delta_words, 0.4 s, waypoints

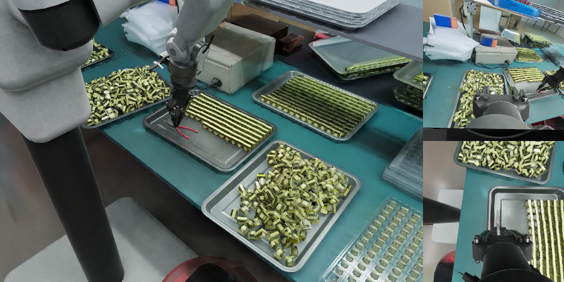R -114 704 899, -17 98 12, 62 1 78, 12. L -389 537 1095, 74 62 26, 51 -26 -82, 60. Camera 764, 0 65 76, 100 0 0

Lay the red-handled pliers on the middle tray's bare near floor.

R right 5 down 25 away 55 tipaway 0 close 12 L right 30 down 10 near 30 tipnear 18 tipright 3 close 22
